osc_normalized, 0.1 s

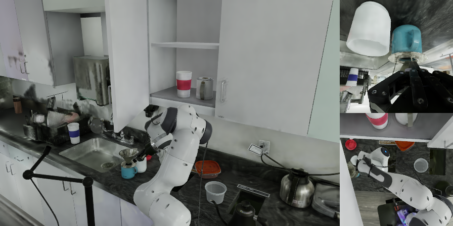R 527 365 123, -12 75 -65, -98 -18 -3, 3. Camera -708 -267 887, 90 30 -31, 31 -95 0

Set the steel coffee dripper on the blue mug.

[0.000, 0.000, 0.000, 0.000, 0.000, 0.000, 1.00]
